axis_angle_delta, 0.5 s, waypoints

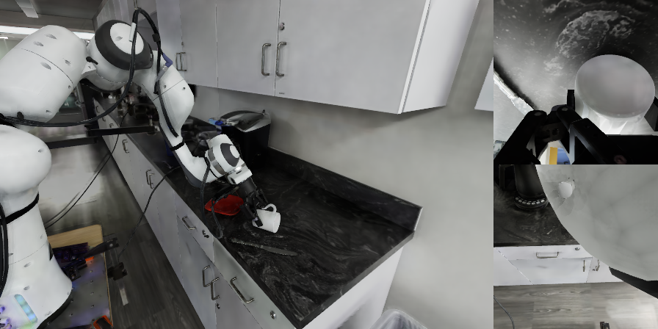R 643 29 33, 30 -50 -82, 86 51 0, 67. Camera 178 -562 545, 51 78 -37, 84 -54 2

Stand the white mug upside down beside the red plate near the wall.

position: 1.7 2.7 6.5; rotation: 0.99 -0.01 -0.16 15.3; gripper: 2.7
